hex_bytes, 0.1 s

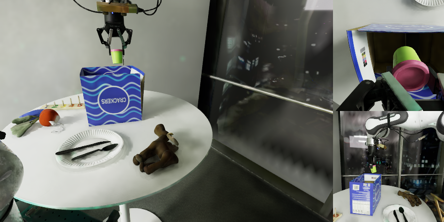R -206 125 807, 0 100 -1, -95 0 -31, 51. Camera 435, 2 44 90, 100 -4 0

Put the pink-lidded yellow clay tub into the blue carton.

7BB8068E0800800800DEE
